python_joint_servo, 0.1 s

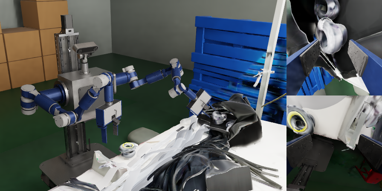R joints -16 103 80 -66 9 140 4, 512 -151 170, 1 -1 -100, 32 -95 1, 86. L joints -32 48 44 -98 -70 92 -33, 576 604 103, 23 71 -67, -20 -64 -74, 50. Torso joints 277. Base. Camera 1605 -914 869, -70 63 -34, 67 74 0
right.servo_j([-0.271, 1.794, 1.388, -1.149, 0.164, 2.444, 0.064])
right.gripper.move(0.086)
left.servo_j([-0.565, 0.838, 0.766, -1.712, -1.213, 1.602, -0.573])
left.gripper.move(0.050)
torso.move(0.277)
base.move(0.000, 0.000, 0.000)

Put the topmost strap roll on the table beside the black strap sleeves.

left.servo_j([-0.564, 0.834, 0.769, -1.712, -1.206, 1.596, -0.573])
